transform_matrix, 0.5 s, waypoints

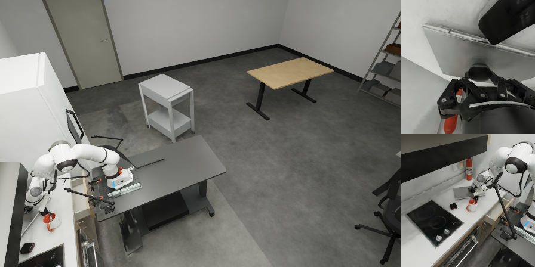R 658 22 60, 54 -32 -78, 36 92 -13, 62. Camera -183 1389 1584, -33 -68 -65, -90 44 0
matrix: -0.758 0.364 0.541 0.658 0.213 0.922 -0.322 0.022 -0.616 -0.129 -0.777 0.060; gripper: 0.062

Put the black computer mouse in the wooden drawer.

matrix: -0.988 0.124 0.089 0.449 0.109 0.981 -0.158 0.000 -0.107 -0.147 -0.983 0.090; gripper: 0.022
